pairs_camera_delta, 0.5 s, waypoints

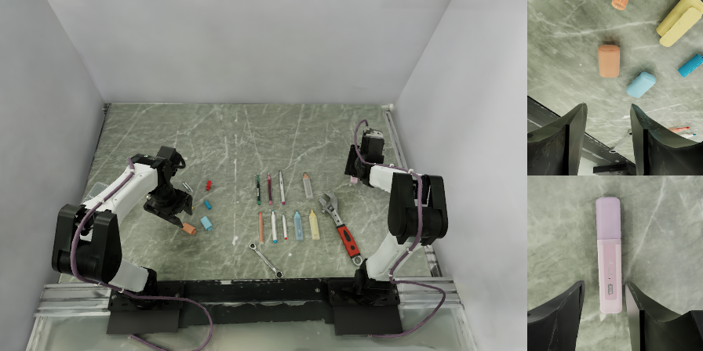R 321 -24 1109, 13 -22 97, 97 21 -8, 40. L -240 125 948, -4 53 85, 45 -75 49, 41. Camera 968, 3 -52 -85

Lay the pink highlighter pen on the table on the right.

R: position x=+4 y=+14 z=+22 rotation rx=+0.3 ry=-0.5 rz=-0.6 grip=+1 | L: position x=+0 y=+0 z=+0 grip=+1
